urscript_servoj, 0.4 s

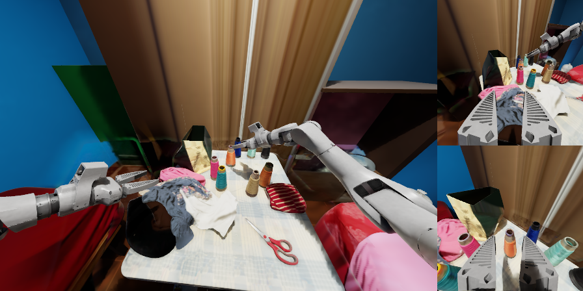R joints -14 -43 -26 -102 46 -58 15, 709 -113 218, 64 50 -58, 62 -79 0, 75. L joints 91 26 -55 -143 -30 47 -57, 403 313 259, 73 -50 -46, -57 -82 0, 76. Base. Camera 45 26 658, 83 -1 -56, -2 -100 0
servoj([-0.2496, -0.7496, -0.4611, -1.7719, 0.7948, -1.0042, 0.2604]) # right
rq_move(95) # right
servoj([1.5805, 0.4548, -0.9624, -2.4934, -0.5207, 0.8214, -0.9982]) # left
rq_move(94) # left
set_base([0.000, 0.000, 0.0000])

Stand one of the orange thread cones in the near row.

servoj([-0.2364, -0.7217, -0.4989, -1.7178, 0.7684, -0.9743, 0.2658]) # right
rq_move(91) # right
rq_move(91) # left
set_base([0.000, 0.000, 0.0001])
